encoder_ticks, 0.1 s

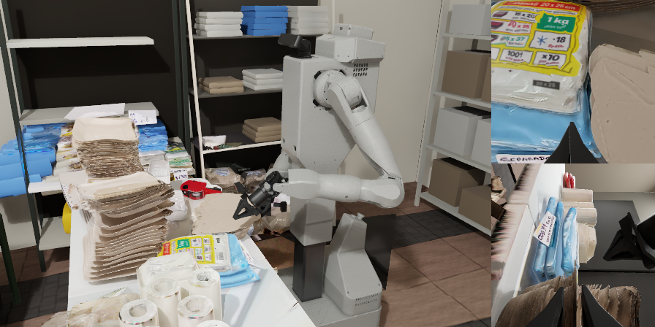R joints 15 -22 43 100 89 14 -16, 322 131 93, 50 87 -2, 1 1 100, 15. L joints -19 33 -6 -123 42 43 -23, 484 266 173, 77 -7 -63, -9 -100 0, 0. Camera 971 1695 944, -32 -88 -34, -94 35 0
2218,1802,2534,3182,3063,2208,1868,15,1829,2420,1979,651,2527,2539,1790,0

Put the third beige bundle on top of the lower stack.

2207,1813,2534,3173,3060,2212,1870,0,1829,2420,1979,651,2527,2539,1790,0
